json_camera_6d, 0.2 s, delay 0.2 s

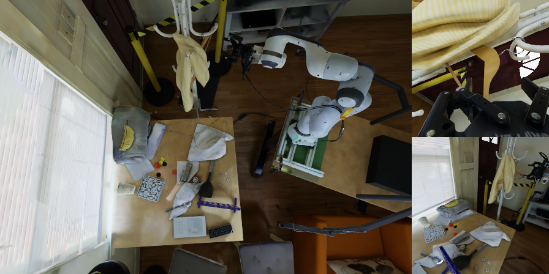R 88 -502 1160, -95 -28 12, 7 -59 -81, 88. Camera 1552, 0 -24 -97
{"arm": {"position": [0.088, -0.502, 1.160], "rotation": [-0.296, 0.761, -0.578, 0.070, -0.586, -0.807], "gripper": 0.088}}

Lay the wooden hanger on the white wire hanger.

{"arm": {"position": [0.044, -0.519, 1.167], "rotation": [-0.293, 0.763, -0.576, 0.068, -0.584, -0.809], "gripper": 0.088}}
